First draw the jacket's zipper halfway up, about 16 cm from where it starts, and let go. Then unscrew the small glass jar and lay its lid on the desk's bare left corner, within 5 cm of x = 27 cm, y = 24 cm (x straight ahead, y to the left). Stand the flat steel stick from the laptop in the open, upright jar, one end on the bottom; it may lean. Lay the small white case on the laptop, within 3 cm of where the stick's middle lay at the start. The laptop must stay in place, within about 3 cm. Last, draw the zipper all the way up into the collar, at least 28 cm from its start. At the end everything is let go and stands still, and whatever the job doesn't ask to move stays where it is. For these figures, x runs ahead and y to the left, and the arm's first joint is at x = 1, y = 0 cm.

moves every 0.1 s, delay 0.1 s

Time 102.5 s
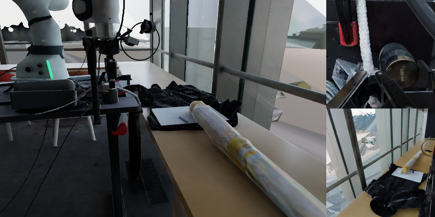C518 R452543453501600500530499405048e403381481

R477517506503463507490
R478517505503456506490
R500500500500500500490
R500500500500500500490
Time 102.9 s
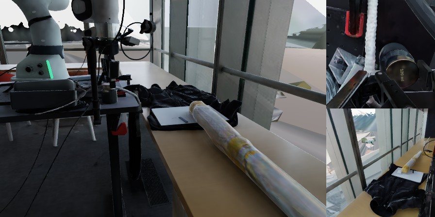C518 R451544454501600500548500412048e402381481

R500500500500504500490
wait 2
R501498500500498500490
R501495501500494501490
R502495502500481501490
R503494502500469501490
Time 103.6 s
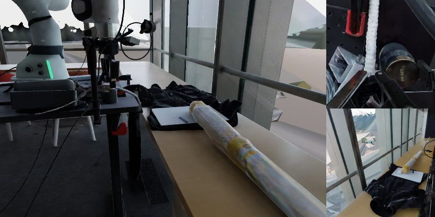C518 R451543454501600500550499414048e402381481

R503496502500462501490
R502498503501460501490
R501501502501470501490
R500503501501480501490
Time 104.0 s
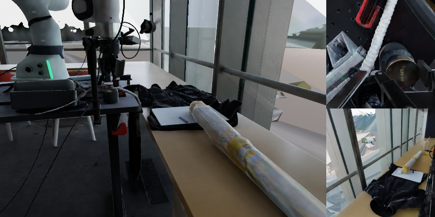C518 R452543455501600500573499432048e402381481

R500503500500489501490
R500503499500494501490
R500502499500496501490
R500502498500497501490
